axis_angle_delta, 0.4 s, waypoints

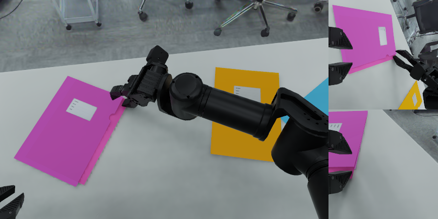R 534 120 25, 27 49 -83, -40 -73 -56, 34. L 243 358 159, 60 -51 -62, -65 -76 0, 27. Camera 165 12 770, 39 -4 -92, -11 -99 0

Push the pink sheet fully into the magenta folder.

right position: 0.0 0.1 -0.3; rotation: 0.75 0.62 0.23 0.2; gripper: 3.5
left position: 0.0 0.0 0.0; gripper: 2.8
